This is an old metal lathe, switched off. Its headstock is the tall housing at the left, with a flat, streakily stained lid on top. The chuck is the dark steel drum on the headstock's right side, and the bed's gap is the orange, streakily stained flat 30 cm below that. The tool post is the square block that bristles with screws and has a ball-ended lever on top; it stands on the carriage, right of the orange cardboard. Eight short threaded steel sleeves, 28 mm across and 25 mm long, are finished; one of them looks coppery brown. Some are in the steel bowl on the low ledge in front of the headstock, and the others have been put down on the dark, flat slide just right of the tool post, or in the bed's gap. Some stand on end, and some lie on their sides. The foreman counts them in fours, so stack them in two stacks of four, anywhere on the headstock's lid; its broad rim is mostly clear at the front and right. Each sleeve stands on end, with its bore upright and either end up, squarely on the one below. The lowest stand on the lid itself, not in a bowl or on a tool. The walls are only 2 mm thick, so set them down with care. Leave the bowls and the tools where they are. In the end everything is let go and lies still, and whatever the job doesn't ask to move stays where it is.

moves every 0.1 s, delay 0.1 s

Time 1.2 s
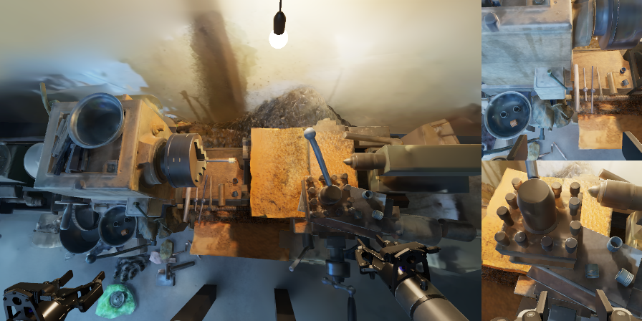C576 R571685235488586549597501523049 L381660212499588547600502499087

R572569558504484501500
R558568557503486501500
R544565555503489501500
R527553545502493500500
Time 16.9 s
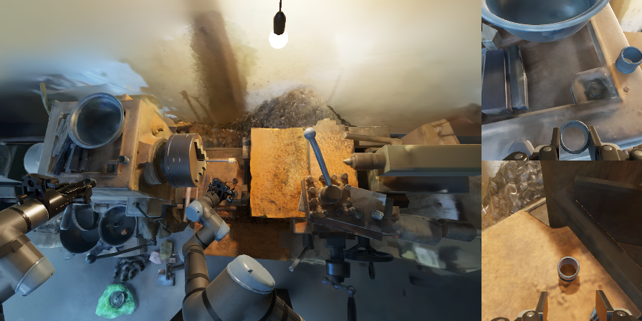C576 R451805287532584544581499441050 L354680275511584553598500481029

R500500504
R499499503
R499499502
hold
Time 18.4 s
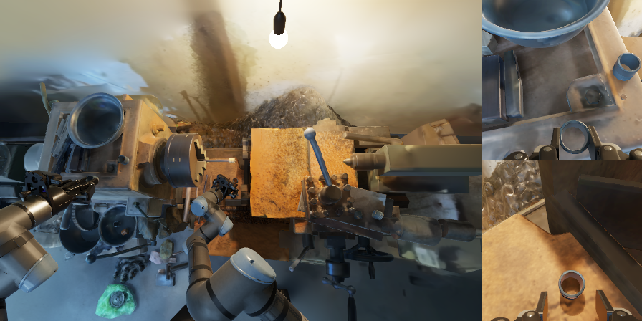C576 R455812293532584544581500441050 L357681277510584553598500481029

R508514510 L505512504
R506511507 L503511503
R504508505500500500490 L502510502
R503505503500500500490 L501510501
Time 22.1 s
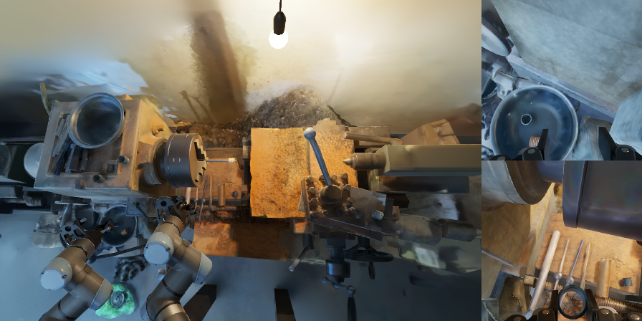C576 R415727259484590541596504529029 L337734240477588541588500548050

R454394545503462502490 L468594474503473503500
R453398553505462503490 L468594476504473503500
R452407562506462503490 L466592480504475503500
R452412569508463503490 L465591484505476503500
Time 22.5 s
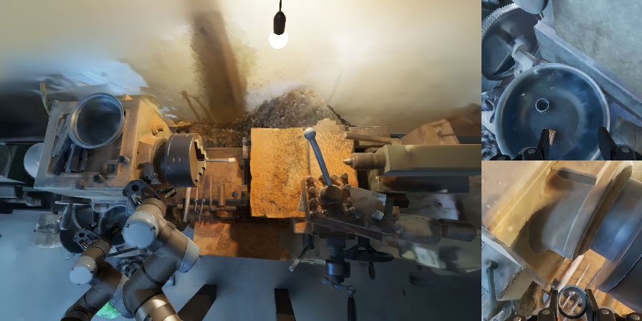C576 R403701269470589535582505557029 L329757234466587537574501567050

R455423569508467503490 L466581491504481503500
R459432567508470503490 L467571497503485503500
R468448554507477502490 L473554502502490502500
R475462542506482502490 L478539505502494502500
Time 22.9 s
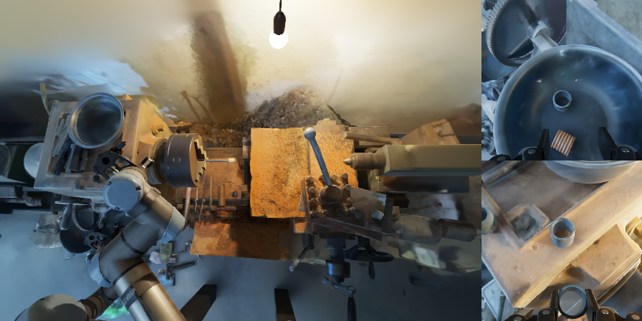C576 R392682285458586530562503578029 L321777231458585533562500578050

R484476527504489501490 L485524504501496501500
R491486516503493501490 L490514503
R495492509501496501490 L494507502
R498496504 L496503501
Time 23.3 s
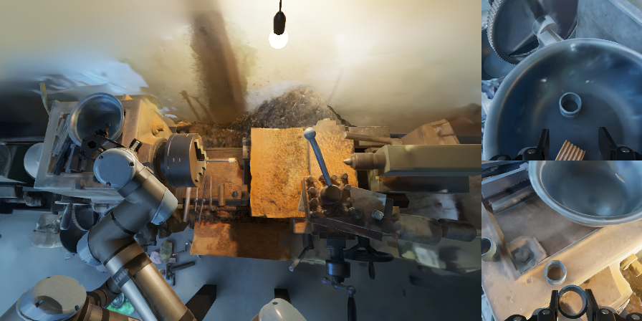C576 R387675293454584528553500585029 L317785232456584532559500581050

R499498502 L497500501
L498499501
L498499501
hold
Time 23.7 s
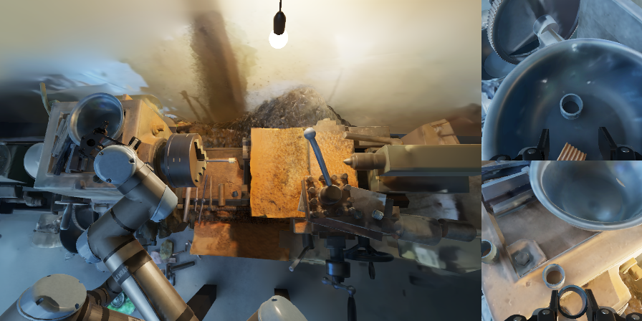C576 R386674294453584528551500586029 L317785232456584532559500581050

hold
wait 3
R498500500 L498503502
R496500500 L495507504
R489501500 L488515509
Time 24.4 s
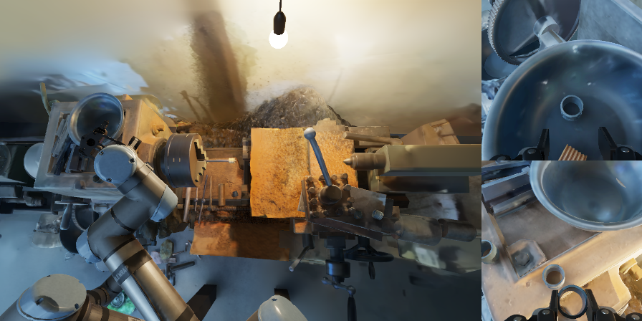C576 R386674294453584528551500586029 L316785233456584532558500581050

R483501500 L483523513
R478503500 L481525514
R476504500 L480525514
R477506500 L483521512
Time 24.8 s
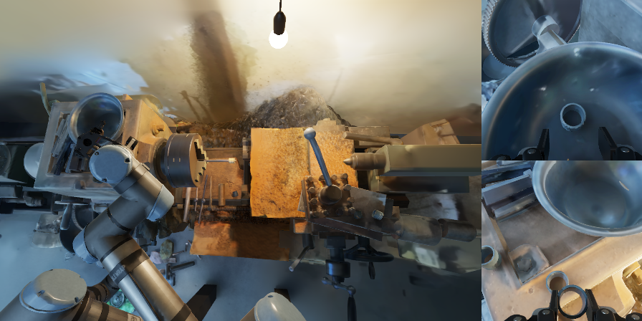C576 R383674294453584528551500586029 L313790235456584531558500581050

R479508500 L486518510
R484509500 L490514508
R487510500 L492512506
R491509500 L495508504500501500490
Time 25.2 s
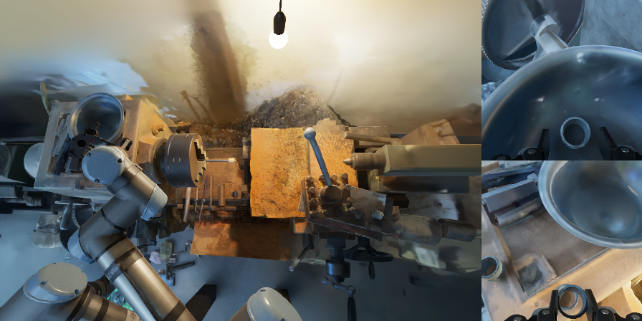C576 R378677294453584528551500586029 L309794238456584532558500581050

R494509500 L497505503500501500490
R496507500 L499503502500501500460
R498507499 L500501501500500500460
R499506499 L500501501500500500460
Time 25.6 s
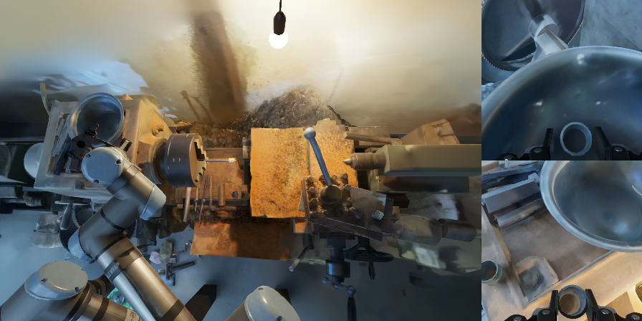C576 R377678294453584528551500586029 L308795238456584532559500581041

R499505499 L500500500500500500460
R499503499 L500500500500500500471
L501500500500500500471
L501500500500500500471
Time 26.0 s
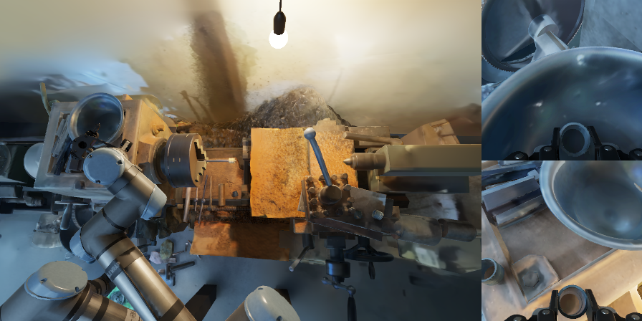C576 R377679294453584528551500586029 L308795239456584532559500581029

hold
R500500499500500499521 L500498500
R500500499500500499521 L500495500
R502495498500500499521 L500490500
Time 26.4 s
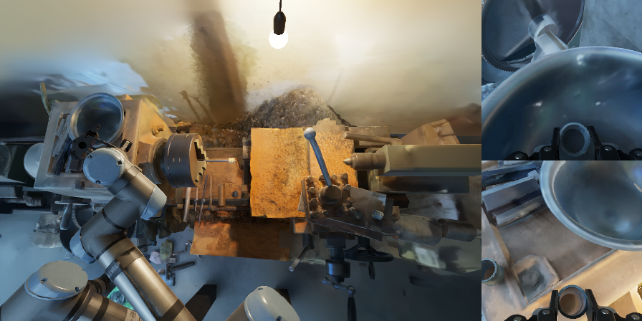C576 R377679294453584528551500586029 L308795239456584532559500581029

R504491498500501500521 L500484500
R513482495499502501521 L501476500
R521473492498504503506 L501470500500501500490
R543471487494510506500 L504461501500503500490
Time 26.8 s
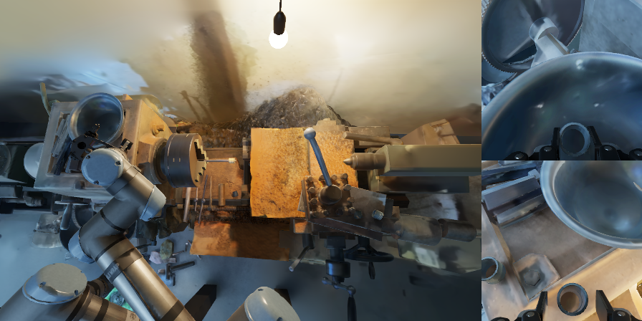C576 R378678293454584528552500586050 L308792239456584532559500581029

R563473483490515509500 L506453501499504499490
R582478479485521512500 L510444502499507499490
R596482475482525514500 L514437502498509499490
R604488473480528515500 L518432502498511499490
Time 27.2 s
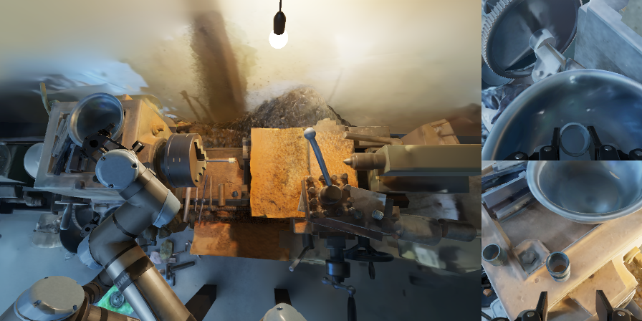C576 R391672290451583527561510579050 L309782239457584532561500579029

R609491471479529516500 L521429502498512498490
R611494470478530515500 L524427502498514498490
R612496469478531515500 L525427502498515498490
R613497468478531514500 L526427503498515498490
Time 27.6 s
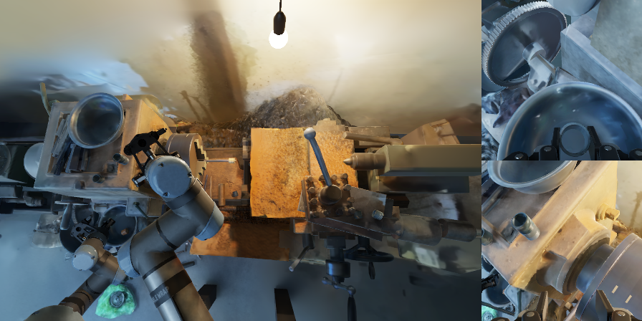C576 R416670284447581525575531559050 L314766239462586535568501573029

R613498467478532514500 L527427503498516499490
R612498466478532514500 L528427503499516499490
R612499466478532513500 L528427504499516499490
R612499465478532513500 L528426505500516499490
